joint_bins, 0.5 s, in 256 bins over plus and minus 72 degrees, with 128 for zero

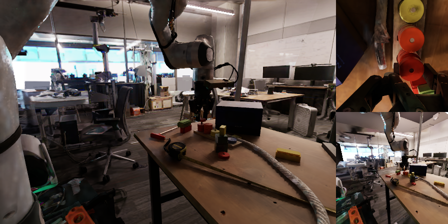R joints 8 34 8 -93 -4 127 -66, 667 171 71, 0 0 -100, -99 14 0, 36. Camera 65 -296 269, 64 74 -22, 76 -65 -2

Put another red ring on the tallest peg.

128 130 128 127 128 130 128 16
